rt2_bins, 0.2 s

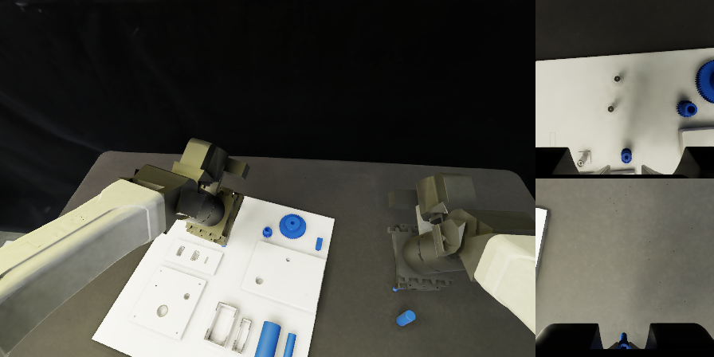R 377 -237 56, 28 1 -96, 2 -100 -1, 10. L 443 118 54, 40 -12 -91, -28 -96 0, 34. Camera 198 -25 569, 62 9 -78, 10 -99 -3

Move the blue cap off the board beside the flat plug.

0 127 125 120 128 128 126 255 128 128 125 128 128 128 138
